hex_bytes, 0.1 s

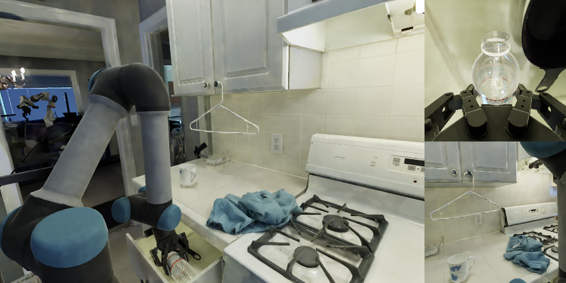R -156 576 619, 36 83 -41, 75 0 66, 60. Camera 443, -1 21 98, 100 6 0

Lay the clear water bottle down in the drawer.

8008008008008008004B4
